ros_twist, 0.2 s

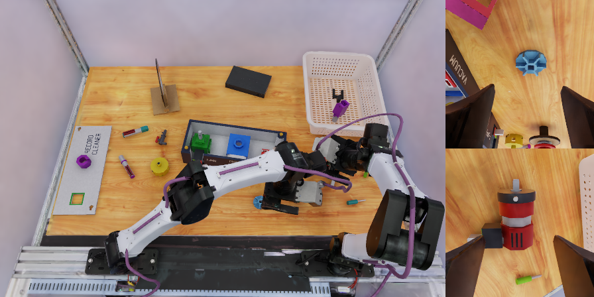R 296 -332 76, 45 38 -81, 89 -30 36, 78. L 187 -117 68, 1 -5 -100, -98 21 -2, 76. Camera -171 17 974, 50 1 -87, 1 -100 0

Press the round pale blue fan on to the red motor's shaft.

right_twist: {linear: {x: 0.000, y: 0.000, z: 0.000}, angular: {x: 0.00, y: 0.00, z: 0.00}}
right_gripper: {position: 0.078}
left_twist: {linear: {x: 0.000, y: 0.003, z: -0.002}, angular: {x: 0.02, y: 0.00, z: -0.02}}
left_gripper: {position: 0.077}
